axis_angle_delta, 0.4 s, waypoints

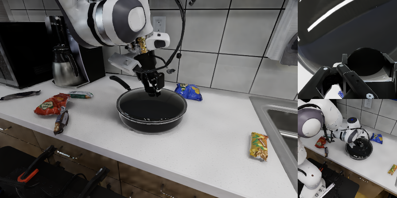R 499 -161 109, 25 -15 -96, 51 86 0, 59. Camera 15 -318 347, 83 30 -47, 34 -94 2

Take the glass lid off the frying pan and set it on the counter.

position: 0.4 -1.0 5.2; rotation: -0.32 0.24 0.91 0.1; gripper: 1.8
